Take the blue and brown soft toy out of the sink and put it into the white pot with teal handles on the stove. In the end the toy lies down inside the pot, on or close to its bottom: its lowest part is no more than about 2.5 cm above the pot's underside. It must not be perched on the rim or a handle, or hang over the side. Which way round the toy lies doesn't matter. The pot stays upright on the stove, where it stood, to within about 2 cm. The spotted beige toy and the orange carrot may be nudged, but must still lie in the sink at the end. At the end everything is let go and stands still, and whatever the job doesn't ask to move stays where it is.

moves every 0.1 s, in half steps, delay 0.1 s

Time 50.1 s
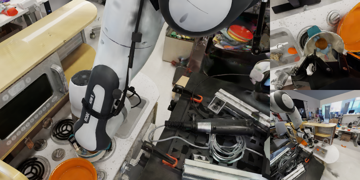C546 R455685353486599502437493423061e526530331

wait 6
R502484500
R502468500
R502448498
R504428499
R508404497
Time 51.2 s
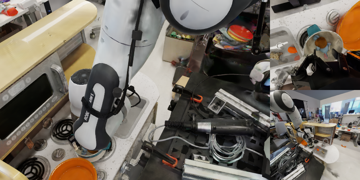C546 R454682353485599503437492423061e526527331

R513386496
R526372490499500494515
R537366485497500492515
R550366479497500492524
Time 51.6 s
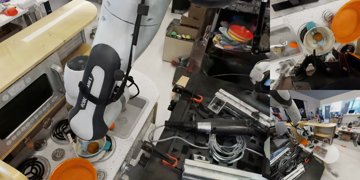C546 R452668353483598503437491422074e530517330

R558366476499502492514
R556402480499502492511
R547436483499502490500
R538466489499502490500
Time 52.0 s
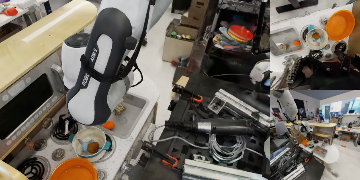C546 R456653351483599502438491422088e535505328

R529484494499502492500
R521490497501504492500
R516490498501504494500
R510486497
